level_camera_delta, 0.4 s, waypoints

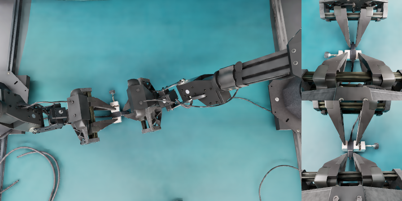R -76 647 94, -78 59 -18, -22 0 97, 13. L -116 638 86, 80 58 16, 20 0 -98, 26. Camera 673, 0 98 20, 100 0 0

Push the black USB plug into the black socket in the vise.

R503499499500500500514 L494508501501500504499
